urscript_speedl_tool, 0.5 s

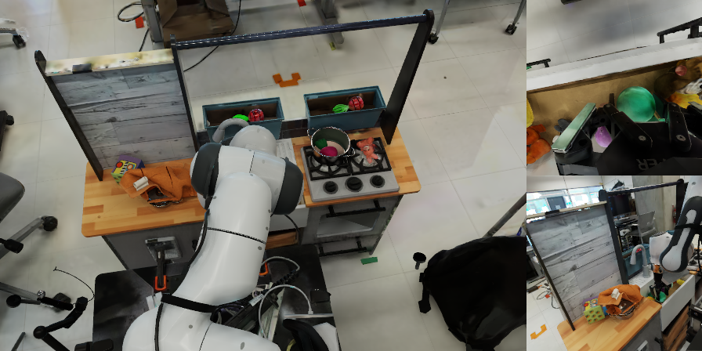R -93 1324 727, 0 100 0, -100 0 5, 63. Camera 1271, 0 84 54, 100 0 0

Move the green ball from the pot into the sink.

speedl(in_tool([0.008, -0.007, -0.109, 0.00, 0.00, 0.00]), a=5)
rq_move(73)
